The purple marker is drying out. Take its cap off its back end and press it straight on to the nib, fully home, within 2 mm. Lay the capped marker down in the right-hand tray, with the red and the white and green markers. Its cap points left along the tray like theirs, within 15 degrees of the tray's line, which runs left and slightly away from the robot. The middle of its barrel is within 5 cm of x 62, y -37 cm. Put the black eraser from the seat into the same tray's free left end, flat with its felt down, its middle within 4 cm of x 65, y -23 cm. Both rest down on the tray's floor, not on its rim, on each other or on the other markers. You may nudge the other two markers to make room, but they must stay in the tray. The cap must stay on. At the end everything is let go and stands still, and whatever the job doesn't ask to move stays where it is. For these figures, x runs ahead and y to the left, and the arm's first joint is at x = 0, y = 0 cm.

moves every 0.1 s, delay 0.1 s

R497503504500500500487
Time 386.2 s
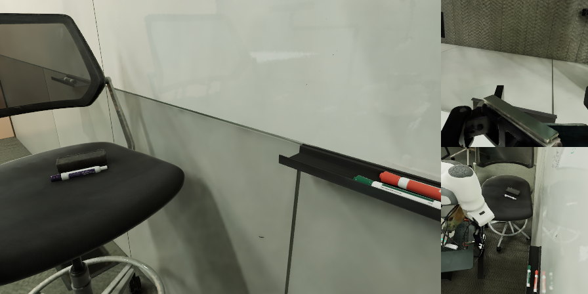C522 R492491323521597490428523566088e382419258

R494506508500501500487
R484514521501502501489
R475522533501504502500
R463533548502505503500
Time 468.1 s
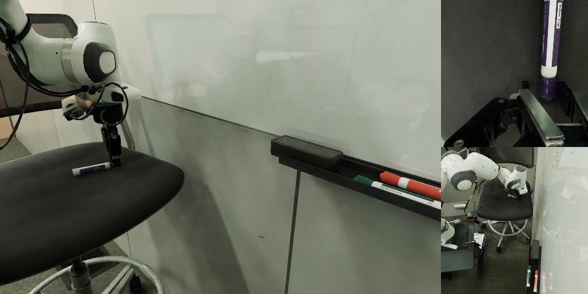C522 R424589439500600500455500589022e413455343

R500499499499500500473
R500499499500500500482
R500498500500500500484
R500493500500500500484
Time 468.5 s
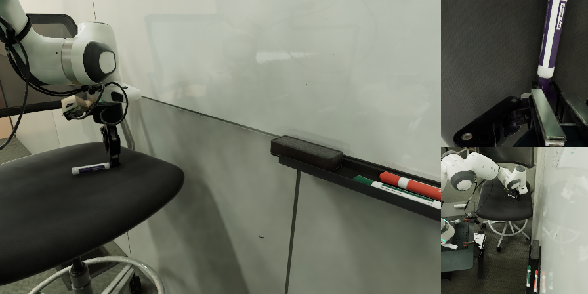C522 R424589439500600499455500589016e413455343

R500488500500500500484
R500472500
R500458500
R507441494500498500490
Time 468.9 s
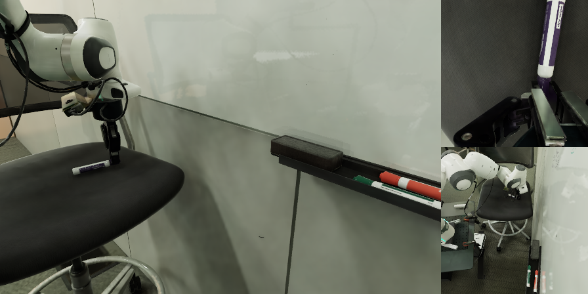C522 R424584439500600499455501589016e412452341

R514429487500496499490
R531433472500484496490
R546442458499473493490
R558456446498466491490
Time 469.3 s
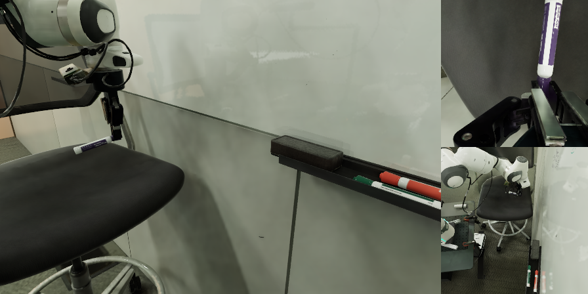C522 R431564436503600499444502583016e412442333

R564465440498463489490
R565469439498462489490
R564469441499462488490
R563469445501461488490
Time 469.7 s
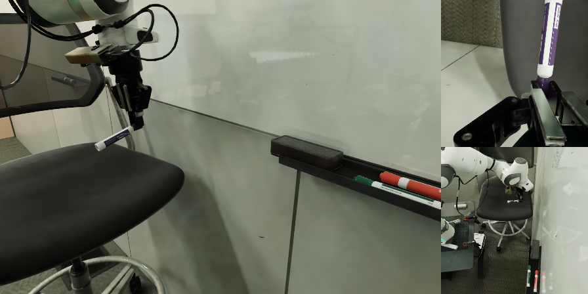C522 R454553418513599498416512553016e415431318

R563469447502461488490
R564470448502460488490
R565471449501459488490
R566474450501458487490
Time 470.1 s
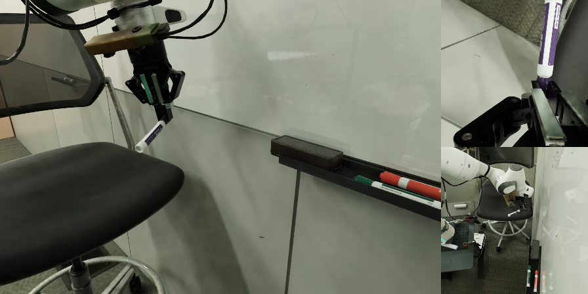C522 R475545402521598504404520518016e415425306

R567477452501458487490
R568482454502463488490
R569485456502467489490
R570489459502472490490
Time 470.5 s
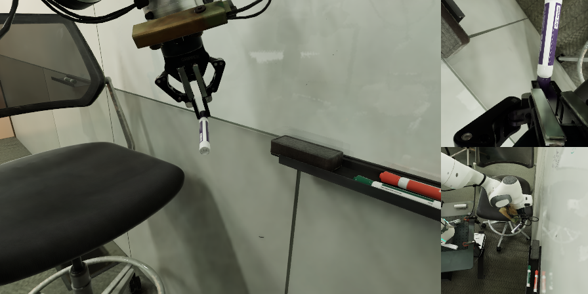C522 R494541388527596511405529486016e416422298

R571493462502475491490
R572497465502476492490
R575502468502477492490
R577506471502477492490
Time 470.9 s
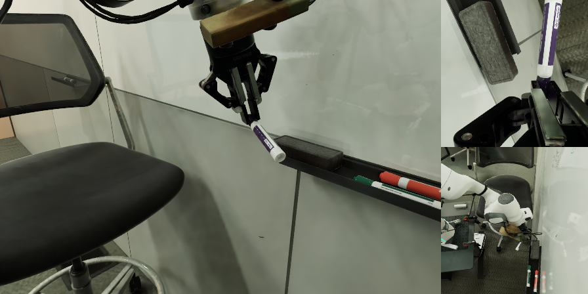C522 R517539371529594519414534462016e421423295

R579509475502478491490
R575509481502480492490
R570509487502482492490
R559507493502485493490
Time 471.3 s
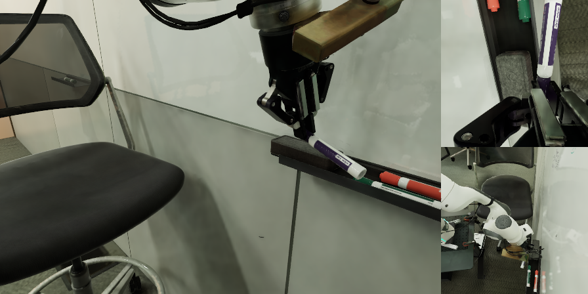C522 R536542361529593524425538446016e429426294

R552505497502487494490
R540503502502491495490
R531501504502493496490
R520500507502496497490
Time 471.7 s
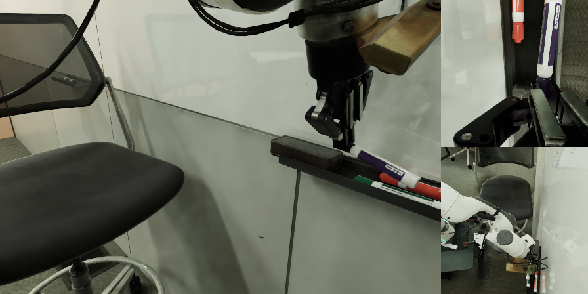C522 R546543358530592526431540439016e435429294

R514499509502498497490
R510499509502499498490
R509498508502499498490
R509498507502499498490
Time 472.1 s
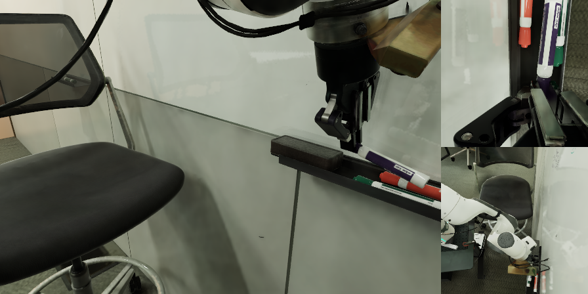C522 R546543358530592527432540438016e437429294

R509499506502499498490
R508500505
R507500503
R505500502
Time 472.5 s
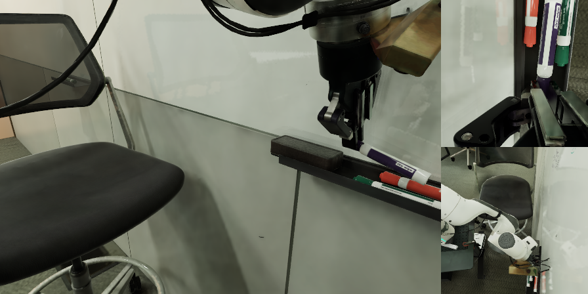C522 R548543359530591528433541438016e438430294

R502500502
hold
hold
hold
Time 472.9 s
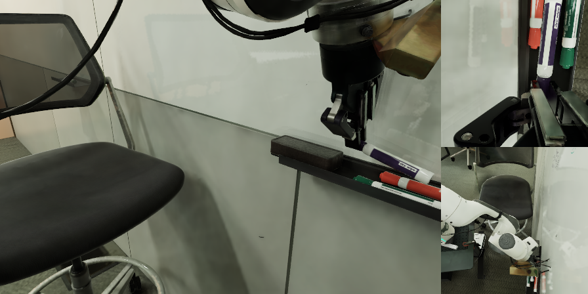C522 R549543360531591529434542438016e439431294

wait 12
Re499499500
R500500500e500500500
Re500500500
Re500500500
hold
hold
hold
hold
R500506502
R500512504
R500518505
R501522506
R502524506
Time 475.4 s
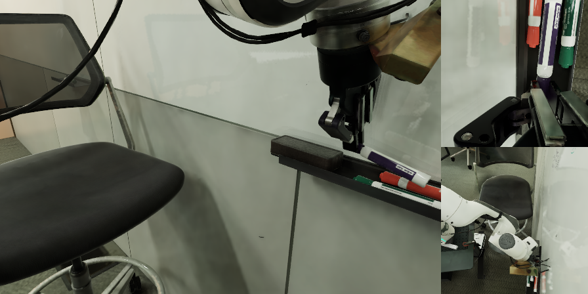C522 R548546360531591529434542438016e440431294

R503524504
R503523503
R503523503
R503520503
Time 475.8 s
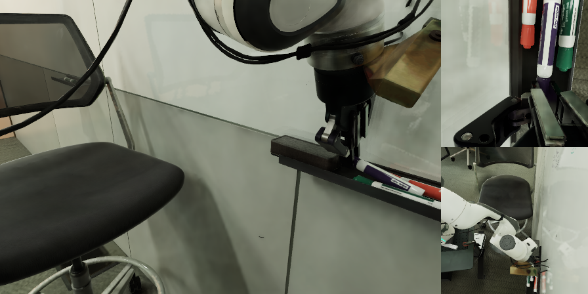C522 R548552361531591528433542439016e442433295

R502518503
R502513504
R502509504
R502506504
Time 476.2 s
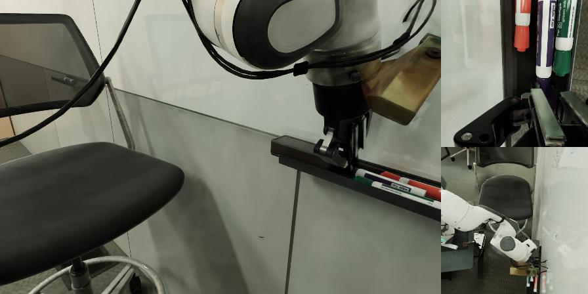C522 R548555361531591528433542439016e444435296

R503504503
R503504503
R503504503
R502503503
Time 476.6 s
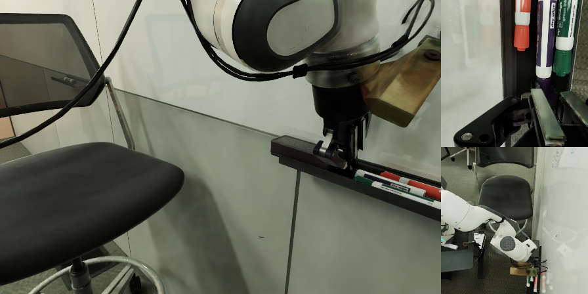C522 R548556361531591528433542439016e444435296

R503502502
R503501501
R502501501
hold
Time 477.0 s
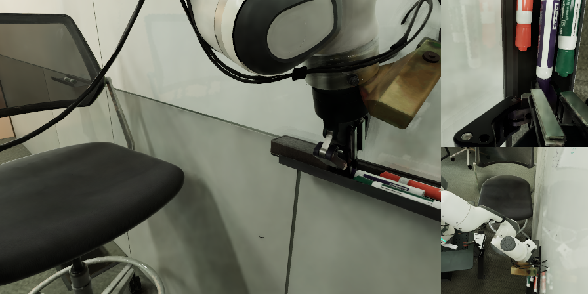C522 R549556362532590529433543439016e445436297

hold
hold
hold
R499501499500501501514
